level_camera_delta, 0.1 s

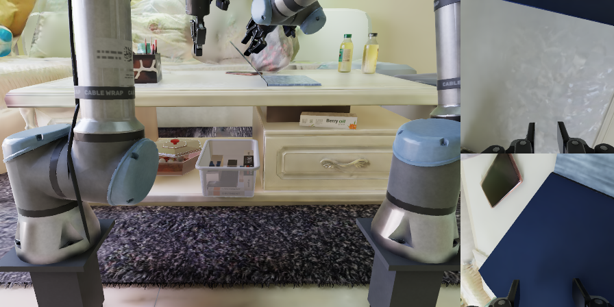R 56 23 1226, -50 65 57, 12 70 -70, 56. L -106 30 1120, -5 97 24, 27 25 -93, 26. Camera 277, 0 33 94, 100 1 0

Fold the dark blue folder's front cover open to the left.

R489520500500500500499 L489498496500502504501
